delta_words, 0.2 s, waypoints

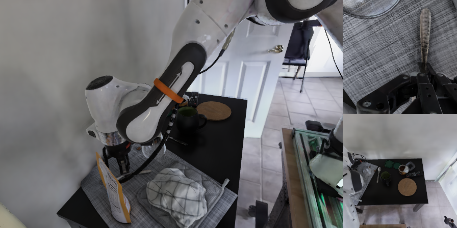R -169 521 434, 4 100 2, 31 1 -95, 7. Camera 545, -2 54 84, 100 3 0

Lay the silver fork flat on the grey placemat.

R right 1 down 2 near 2 tipnear 1 open 26
